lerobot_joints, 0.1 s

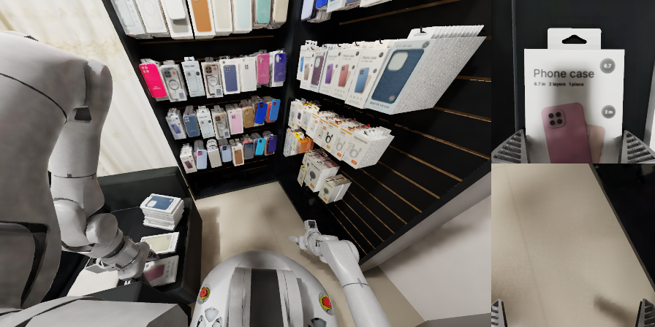R joints -67 0 0 -101 0 -56 0, 420 -229 -168, 48 0 -88, -1 -100 -1, 119. L joints -66 15 -141 -132 113 23 -22, 177 430 29, 0 -1 -100, 96 28 0, 86. Base. Head 4 38. Camera 38 28 683, 78 8 -62, 6 -100 -5
{"right_j1.pos": -67.1, "right_j2.pos": 0.5, "right_j3.pos": 0.4, "right_j4.pos": -101.3, "right_j5.pos": 0.4, "right_j6.pos": -55.6, "right_j7.pos": -0.2, "right_grip.pos": 99, "left_j1.pos": -66.2, "left_j2.pos": 15.2, "left_j3.pos": -141.1, "left_j4.pos": -131.9, "left_j5.pos": 113.3, "left_j6.pos": 22.9, "left_j7.pos": -21.8, "left_grip.pos": 72, "forward.pos": 0.0, "left.pos": 0.0, "turn_left.pos": 0.0, "pan.pos": 4.3, "tilt.pos": 38.5}

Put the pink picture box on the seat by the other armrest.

{"right_j1.pos": -67.1, "right_j2.pos": 0.5, "right_j3.pos": 0.4, "right_j4.pos": -101.3, "right_j5.pos": 0.4, "right_j6.pos": -55.6, "right_j7.pos": -0.2, "right_grip.pos": 99, "left_j1.pos": -65.3, "left_j2.pos": 15.7, "left_j3.pos": -141.7, "left_j4.pos": -131.2, "left_j5.pos": 113.0, "left_j6.pos": 22.7, "left_j7.pos": -21.9, "left_grip.pos": 68, "forward.pos": 0.0, "left.pos": 0.0, "turn_left.pos": 0.0, "pan.pos": 4.3, "tilt.pos": 38.4}
